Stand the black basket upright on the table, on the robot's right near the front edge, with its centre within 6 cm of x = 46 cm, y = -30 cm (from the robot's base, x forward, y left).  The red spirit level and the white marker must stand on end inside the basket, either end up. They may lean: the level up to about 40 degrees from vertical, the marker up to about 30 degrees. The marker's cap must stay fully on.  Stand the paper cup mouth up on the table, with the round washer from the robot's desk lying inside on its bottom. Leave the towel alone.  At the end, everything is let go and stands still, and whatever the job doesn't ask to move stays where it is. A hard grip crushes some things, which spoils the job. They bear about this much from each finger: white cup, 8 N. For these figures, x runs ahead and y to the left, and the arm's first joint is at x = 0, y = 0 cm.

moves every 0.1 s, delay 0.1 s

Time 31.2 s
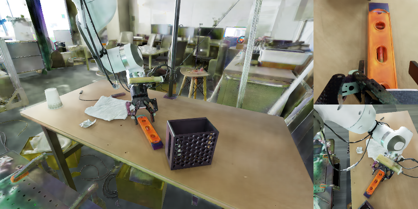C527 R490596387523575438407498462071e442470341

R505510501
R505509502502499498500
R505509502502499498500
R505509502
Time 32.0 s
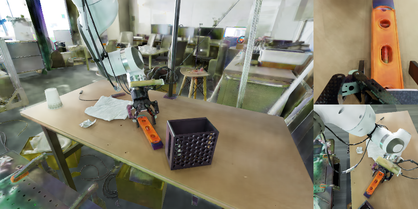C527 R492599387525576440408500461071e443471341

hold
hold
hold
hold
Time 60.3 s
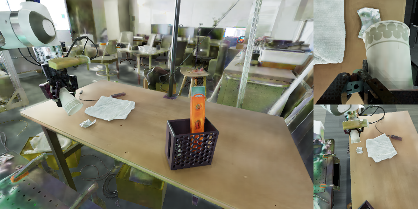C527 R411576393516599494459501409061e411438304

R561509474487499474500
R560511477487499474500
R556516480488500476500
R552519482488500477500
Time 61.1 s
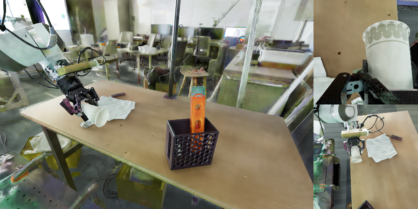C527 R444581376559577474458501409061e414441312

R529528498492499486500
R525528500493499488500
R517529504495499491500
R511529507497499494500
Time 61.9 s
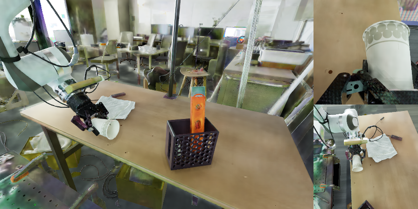C527 R453592372569566468458501409061e417449326

R504511509499498498500
R504508508
R504508508
R504508507
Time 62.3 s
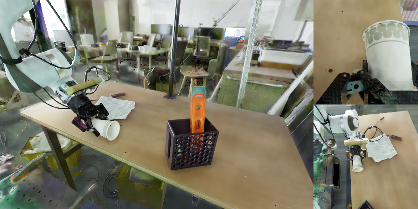C527 R453593372569565469458501409061e417450327

R503508506
R502507504
R501504502
hold
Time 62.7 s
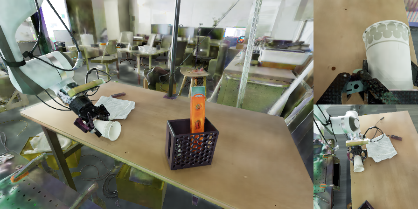C527 R454595374570564469459501409061e417451330

R501498500
R500497499
R500497499
R500497499
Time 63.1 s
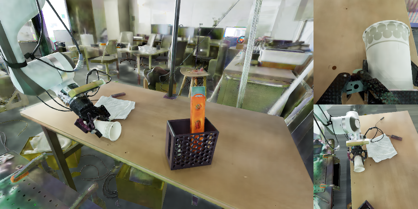C527 R454596374570564469459500409061e417452331

R500497499
R500497499
R500497499
R500497499
R500497499
R500498499
R500498498
R499499498
R499500497
R499500497
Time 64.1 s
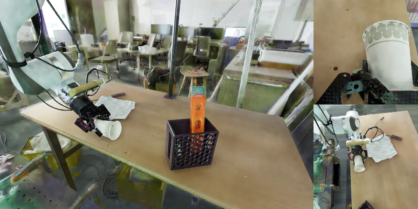C527 R454595374571564469459501409061e417452330

R499500498
hold
hold
hold
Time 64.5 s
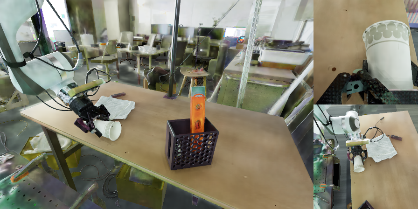C527 R454595374571564469459501409061e417452330

R499501500500500500527
R499501500500500500527
R499501500500500500524
R499501501500500500514
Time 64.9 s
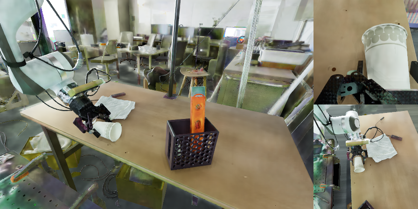C527 R454595374571564469459501409079e417452330

hold
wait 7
R500498500501500504500
R500494501503500509500
R499493501508500519500
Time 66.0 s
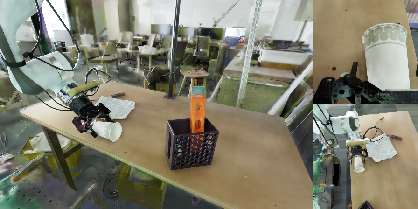C527 R454595374570564469460501409088e418451329

R498491500512500528500
R499489497515500536500
R500486495518500541500
R499485495520499543500
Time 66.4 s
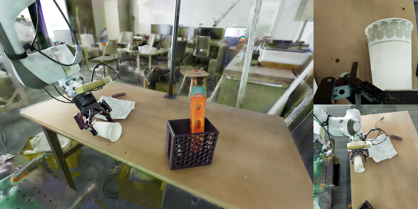C527 R452595376550583476458499409088e421446320

R498485497521498543500
R497487499521498540500
R496489501521498537500
R495493503521498534500
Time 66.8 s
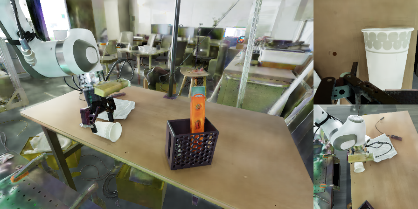C527 R450592375510599491457496410088e423441308

R496495505521498532500
R499498505519498529500
R501500504517498525500
R503502504513498519500
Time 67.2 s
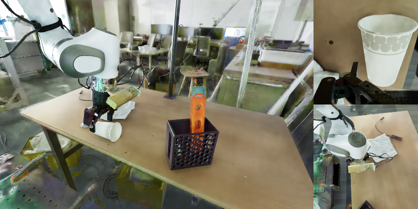C527 R448591375479598507457497410088e424440305

R503504507509498513500
R502504509506498508500
R502504509504498505500
R502503508503498503500
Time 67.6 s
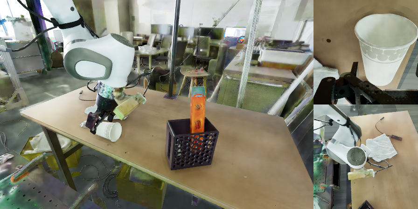C527 R448592375467593514458499409088e427440305

R503502507503499502500
R504501506502499502500
R504501505
R504502503
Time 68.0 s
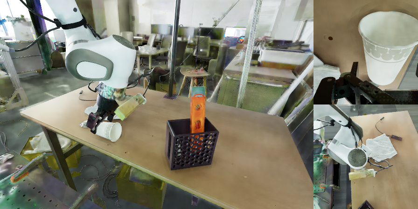C527 R447592376466593516459500409088e428441306

R502502502
hold
hold
hold
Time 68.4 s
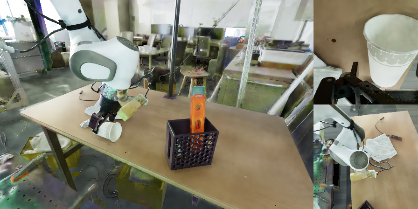C527 R448593377465592516459500409088e429442307

hold
hold
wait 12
R497499498500500500472
R494500498500500500472
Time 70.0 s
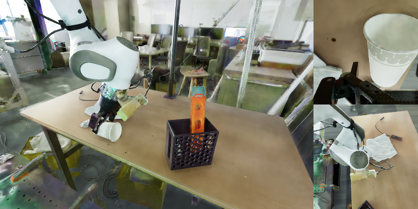C527 R448593377465592516459500409086e429442307

R495502497500500500476
R496504497500499500487
R498506497
R499507498
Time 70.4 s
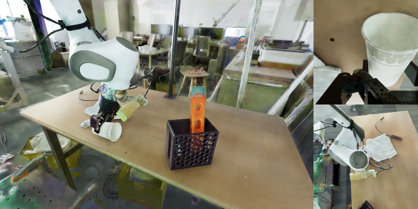C527 R448593377464592516459500409060e429441307

R500508498
R501509498
R502511498
R503512498
R503513498
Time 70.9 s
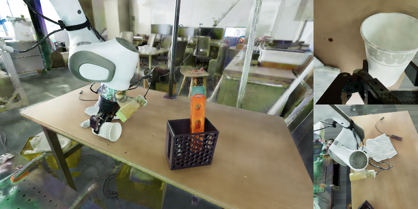C527 R447593376464592516459500409060e429442307

R504514498
R505514498
R506515499
R507515499
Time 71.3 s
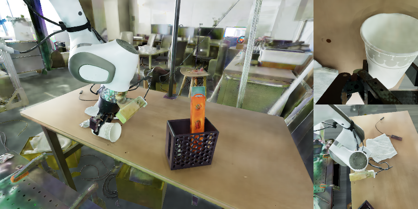C527 R447594376464592516459499409060e430442307

R507515499
R508515499
R508514500
R508514500
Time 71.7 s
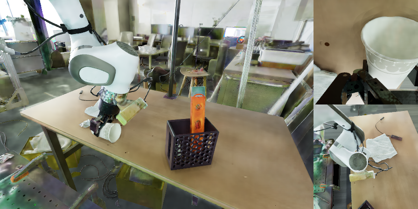C527 R448595375464592515459499409060e431442308

R508514501
R508515501
R508515501
R508515502
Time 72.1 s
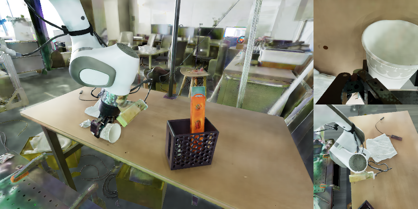C527 R448597375464592515459499409060e432443309

R509515502
R509516501
R510516501
R510517501
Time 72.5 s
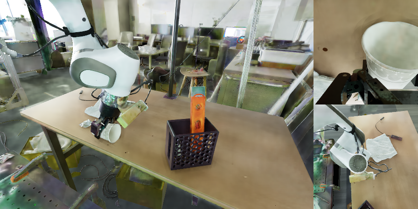C527 R448597375464592516459499409061e432443309

R510518501
R511519501
R500500500500500500500
hold
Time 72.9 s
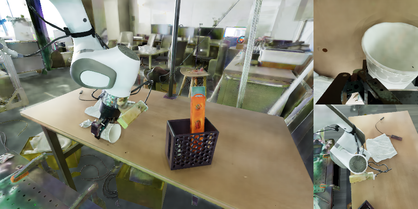C527 R448598375463592516459499409061e432443309

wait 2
R500494500
R500488500500500498500
R501485499497500491500
R502483497493500484500
R502485496489500475500
R502487496487500469500
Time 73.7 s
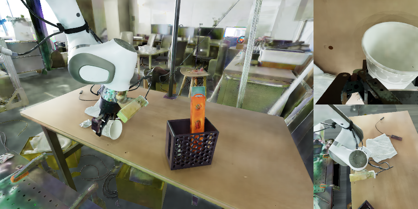C527 R450594375471595512459499409061e429442307

R502488496486500465500
R504489496486500463500
R508491496486501461500
R510492497486501459500
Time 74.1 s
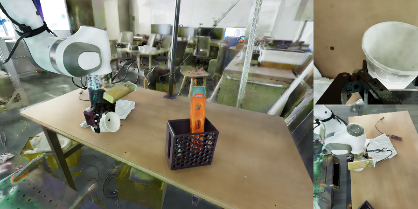C527 R450591374501600497461498408061e422439304

R511493497485501458500
R514492501485501458500
R514493507486500460500
R511498511488500465500
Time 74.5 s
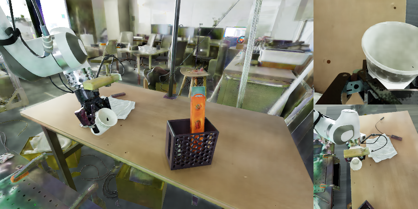C527 R452588370538591482460498408061e419440306

R508505512489500470500
R508510511489500474500
R507512511490500476500
R506513511490500478500
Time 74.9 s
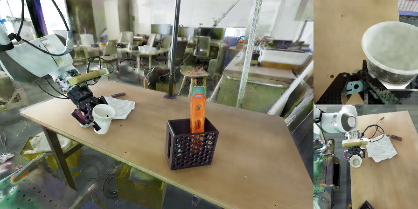C527 R455585370563572472459500409061e418443315

R505514511491499480500
R504514511492499481500
R503516511494499485500
R503518510495499488500
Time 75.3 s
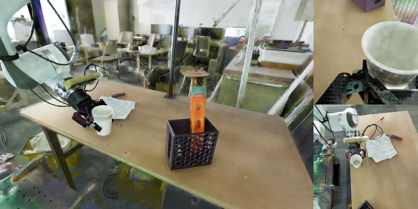C527 R456586370575556465459500409061e417449326

R503521510497499492500
R503522509498498494500
R503518508499498496500
R503514507499498497500
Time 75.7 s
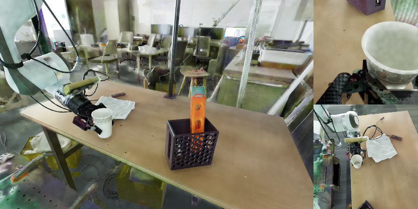C527 R456589371579550464458499409061e417454333

R503510507500498497500
R502508507
R502507507
R502508506
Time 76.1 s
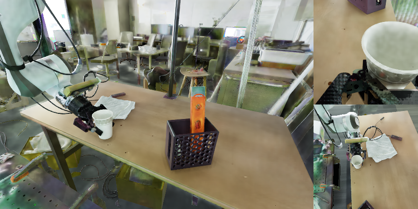C527 R456591371579549464459500409061e417455334

R501508505
R501507503
R501504502
hold
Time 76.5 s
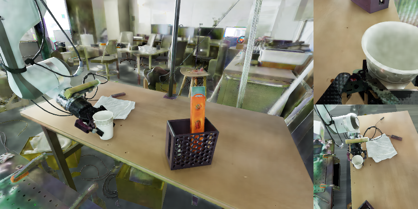C527 R457592372581547465460500408061e417457336

hold
hold
hold
hold
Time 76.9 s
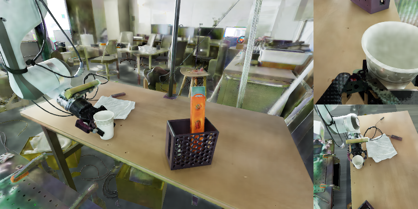C527 R457592373581547465460501408061e417457337

hold
R499500499500500501520
R499500499500500501520
R499500499500500501517
R499500499500500501507
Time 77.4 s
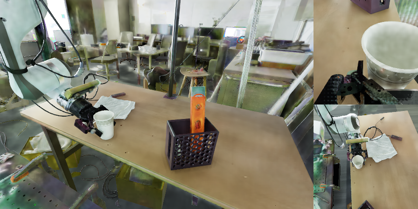C527 R457592373581547465460501408077e417457337

hold
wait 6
R490492503
R480486507
R459476510501501503500
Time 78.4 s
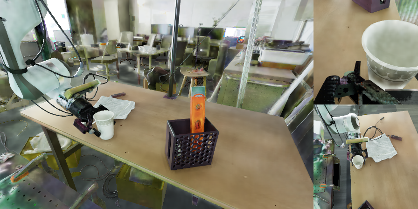C527 R456593373581547465460501408081e416457336

R442466512501502504500
R427470494505505513500
R419478476509508521500
R419491457515511530500
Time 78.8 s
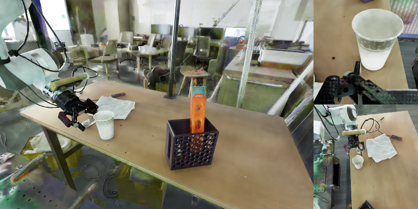C527 R438588375575556465457501410081e413453331

R423499446520512535500
R428505439523513536500
R433508436524513535500
R439514438521511527500
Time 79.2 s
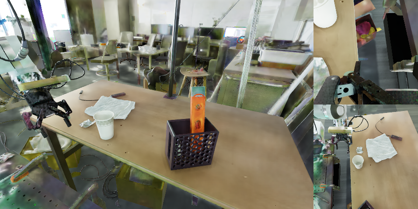C527 R410591362543585469444498417081e409442313

R445518442518508520500
R457525452512504510500
R463530462507501505500
R475530477503501501500
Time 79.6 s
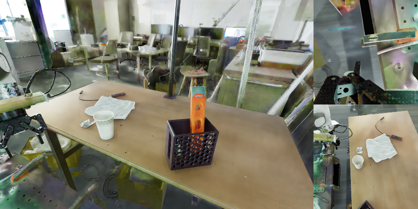C527 R394598346522596483438500421081e405437298

R481531487
R486524495
R489518498498502502500
R491511503498502501500
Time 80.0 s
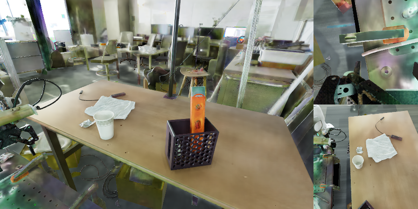C527 R390605340522597486439502421081e405439304

R493506505
R494504505
R496503505
R497503503
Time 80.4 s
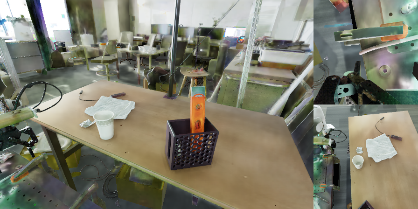C527 R389606341521597485438501422081e406440308

R498502502
R499502500
hold
R499500498
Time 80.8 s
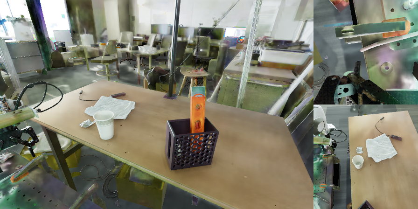C527 R389607342520597484438500422081e406440310

R500500498
R500499498
hold
hold
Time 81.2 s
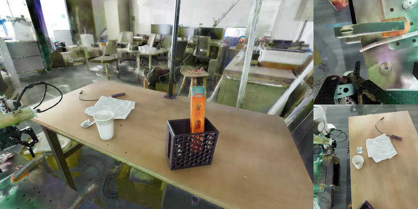C527 R388607341521596484438500422081e406441310

hold
hold
R500500498501501501460
R500501498501501502460
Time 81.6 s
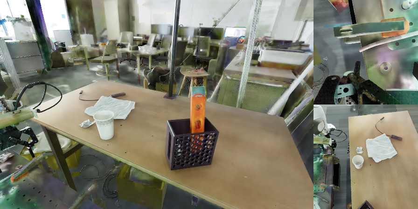C527 R388607341521596484438500422079e406441310

R500502498501501502460
R500503498501500502460
R499504499502500502470
R499505499502500502481
